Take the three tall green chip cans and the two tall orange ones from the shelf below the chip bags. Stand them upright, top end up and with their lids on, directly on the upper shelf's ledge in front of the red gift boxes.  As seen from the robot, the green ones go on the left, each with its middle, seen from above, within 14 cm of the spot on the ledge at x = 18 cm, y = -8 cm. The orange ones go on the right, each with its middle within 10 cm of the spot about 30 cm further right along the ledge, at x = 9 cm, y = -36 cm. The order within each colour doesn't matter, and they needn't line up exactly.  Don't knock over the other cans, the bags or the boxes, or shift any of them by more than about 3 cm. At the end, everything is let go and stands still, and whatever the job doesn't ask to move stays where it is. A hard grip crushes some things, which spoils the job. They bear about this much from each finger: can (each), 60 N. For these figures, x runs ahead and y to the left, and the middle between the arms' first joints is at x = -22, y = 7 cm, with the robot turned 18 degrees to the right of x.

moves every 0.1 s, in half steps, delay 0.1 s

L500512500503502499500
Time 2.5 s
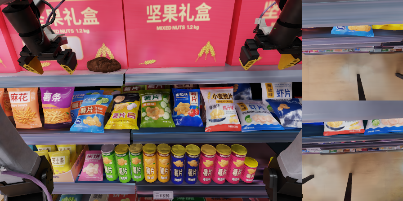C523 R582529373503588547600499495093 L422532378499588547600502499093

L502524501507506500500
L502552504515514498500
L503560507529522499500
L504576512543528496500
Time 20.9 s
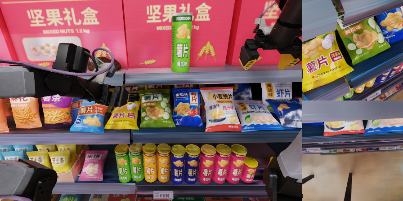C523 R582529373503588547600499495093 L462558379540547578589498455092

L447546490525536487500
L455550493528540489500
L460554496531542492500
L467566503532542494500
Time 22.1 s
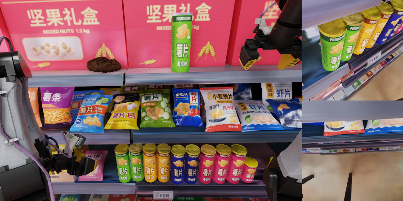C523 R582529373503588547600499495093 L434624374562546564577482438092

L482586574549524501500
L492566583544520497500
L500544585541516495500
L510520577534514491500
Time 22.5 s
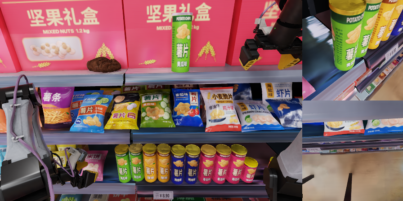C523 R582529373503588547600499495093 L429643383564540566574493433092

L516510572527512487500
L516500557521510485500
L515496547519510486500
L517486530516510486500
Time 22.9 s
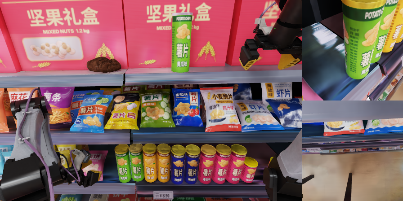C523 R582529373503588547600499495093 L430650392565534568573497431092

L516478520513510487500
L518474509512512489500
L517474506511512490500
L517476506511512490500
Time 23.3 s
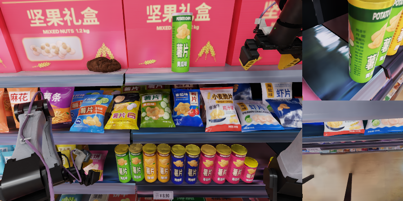C523 R582529373503588547600499495093 L429650394565533568573497432092

L517476506511512490500
L516478505510510492500
L512484503506508494500
L507492500503506495500
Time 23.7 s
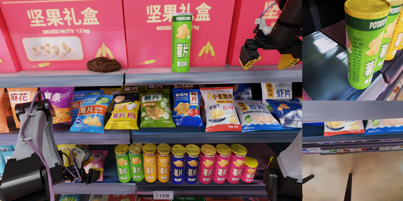C523 R582529373503588547600499495093 L431648395569528567570497429092

L503496499
hold
hold
hold
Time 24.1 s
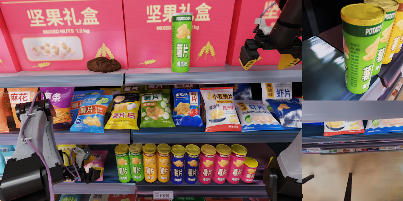C523 R582529373503588547600499495093 L432647395571526566569497427092

L498504499
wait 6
L510508511500502500500
L522514526502506497500
L536522540503510495500
L547522549506512494500
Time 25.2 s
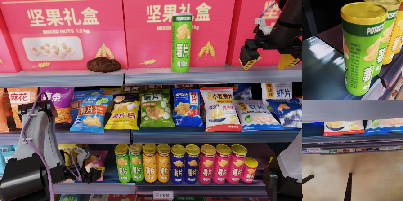C523 R582529373503588547600499495093 L434649397573525564566496425092

L549514550508512495500
L546506551508510495500
L542500546507508497500
L541498543507506497500
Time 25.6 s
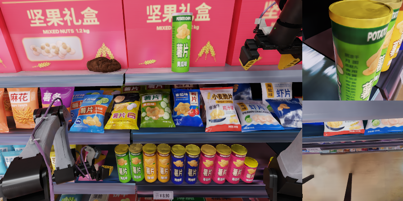C523 R582529373503588547600499495093 L443652404579521557559495420092

L539498536506504499500
L538500534504502500500
L535500531503500502500
L532498532505500503500
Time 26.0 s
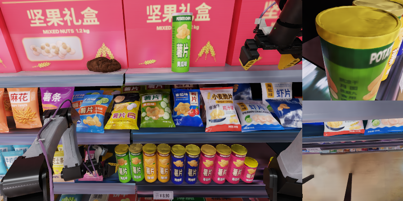C523 R582529373503588547600499495093 L450653408583520553555494416092

L530500531505498503500
L528502527505496503500
L527506522503496502500
L525506521505496503500
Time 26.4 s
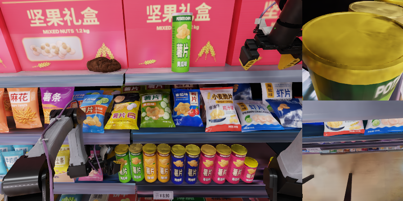C523 R582529373503588547600499495093 L455654410584520550552494415092

L513500520507494504500
L503496518508492503500
L496494517508492503500
L495494516508492503500
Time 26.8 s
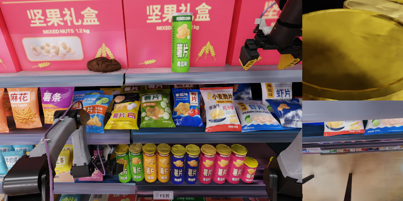C523 R582529373503588547600499495093 L458655411584521550552493415092

L496494514508494503500
L496494514510494504500
L497494512508496503500
L499496509506496502500
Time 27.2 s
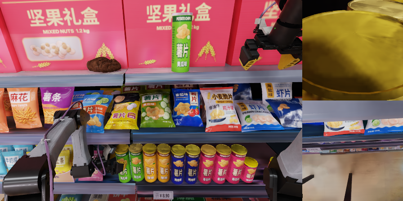C523 R582529373503588547600499495093 L457654412583520552554495416092

L500498504
hold
hold
hold
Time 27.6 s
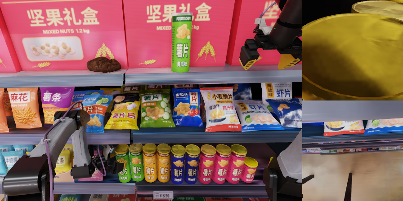C523 R582529373503588547600499495093 L457654413582520553555497416092

hold
L501500498500502500494
L501500498499500502494
L501500498499500502488
L500500500500500500488
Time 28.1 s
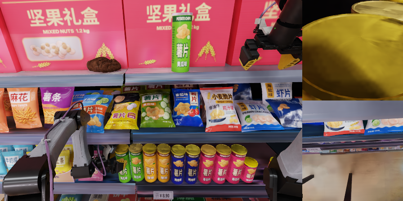C523 R582529373503588547600499495093 L457654413582520553555497416082

L501500498498500499488
L500500500498500499488
L500500500500500500488
L500500500500500500488
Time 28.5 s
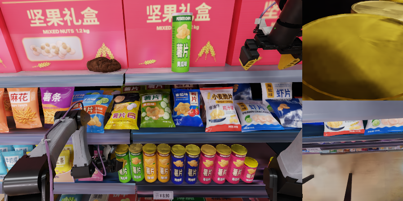C523 R582529373503588547600499495093 L457654413582520553555497416068

L500500500500500500488
L500500500500500500494
L500500500500500500494
L498488499501500498494
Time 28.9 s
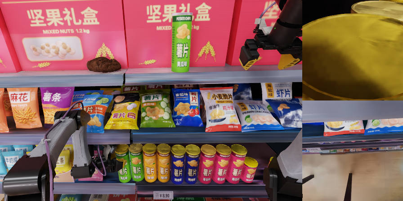C523 R582529373503588547600499495093 L457654413582520553555497416068

L497478498502500497504
L483474487501498498500
L469472478501496498500
L448470467503492499500
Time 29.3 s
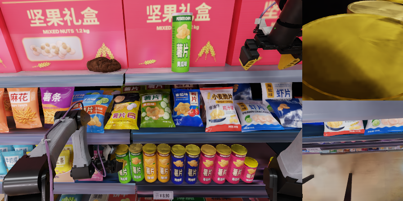C523 R582529373503588547600499495093 L457654410582520553555496417068

L427468463502488501500
L401466447502484504500
L388466434503482507500
L397456420504486509500
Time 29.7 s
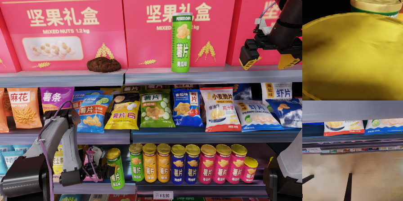C523 R582529373503588547600499495093 L443654400575524562565492424068

L411446413505490510500
L446422409508498510500
L473406409511504509500
L498376425510508506500
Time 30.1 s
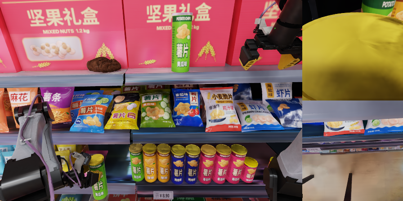C523 R582529373503588547600499495093 L430647386565532569574494433068

L512356441511508502500
L521332466511506498500
L527320484510504495500
L530318490508502491500
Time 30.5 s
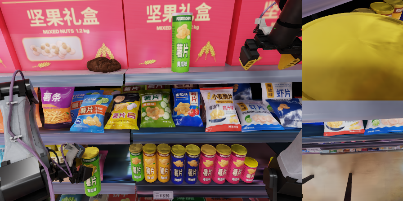C523 R582529373503588547600499495093 L431624379563533570574500433068

L532320494503500488500
L539332491497498486500
L542346486490496482500
L543354485486494481500
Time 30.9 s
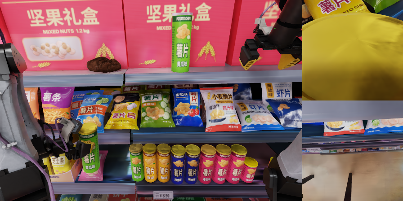C523 R582529373503588547600499495093 L435594381563527573574510433068

L543364480481492478500
L548366481478492479500
L545360488478490479500
L545348496483488482500
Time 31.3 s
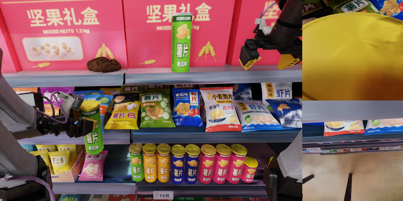C523 R582529373503588547600499495093 L443570379563524574575506434068

L544344497486486484500
L547344497488484485500
L547342497491482487500
L546336498495478490500
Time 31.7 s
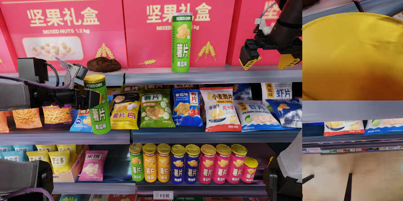C523 R582529373503588547600499495093 L453545380563523574576500435068

L544330497501476491500
L540326497505476492500
L536324499507474493500
L535326505505472492500
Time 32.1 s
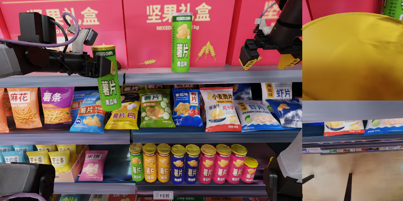C523 R582529373503588547600499495093 L465519379561521576578499438068

L533324507508472491500
L539338520508472491500
L543348532510472492500
L554374553510472492500
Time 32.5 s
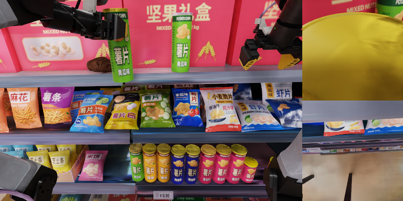C523 R582529373503588547600499495093 L478497382558521579581498441068

L561390572513474491500
L563426587513476491500
L564446597513480491500
L556454590514484490500
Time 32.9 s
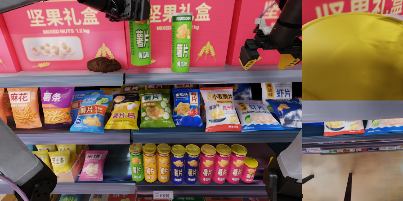C523 R582529373503588547600499495093 L494493396552525582584500446068

L552442583519488486500
L542434567523492482500
L537426557526492478500
L525436542528494478500
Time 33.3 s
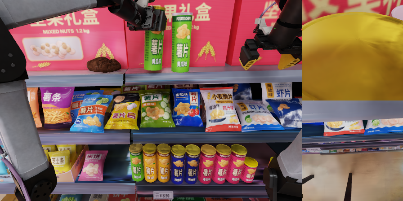C523 R582529373503588547600499495093 L504500410549530582586501448068

L518446531528494478500
L505456515526494478500
L497470508522494481500
L493478500516496486500
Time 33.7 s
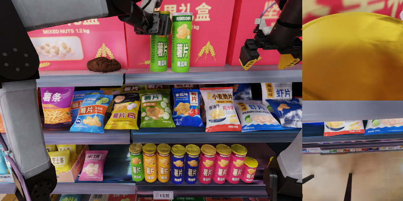C523 R582529373503588547600499495093 L508501415550523584586500449068

L488492492507496493500
L488502490502496497500
L488510490498498499500
L489510491
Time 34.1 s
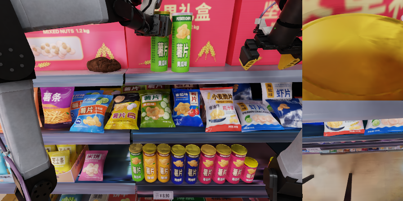C523 R582529373503588547600499495093 L507501414550520585586499449067

L491510492
L491510492
L491510492
L491510492
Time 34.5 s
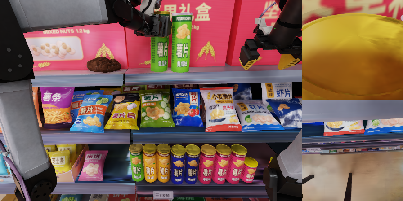C523 R582529373503588547600499495093 L507501414550519585586499449067

L490510494
L493510493
L494510494495498504500
L495508497495498504500
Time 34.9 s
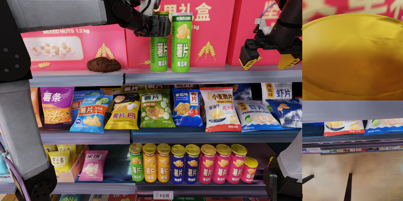C523 R582529373503588547600499495093 L507501414549519585587498450067

L496508495
L496508495
L498508496
L498504496
L498504499
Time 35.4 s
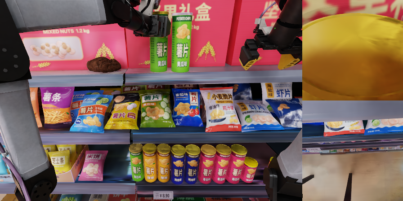C523 R582529373503588547600499495093 L506501414549519585587498451067

L500504500
L500504500
L500504500
L500504500499500502525
L502502501499500502525
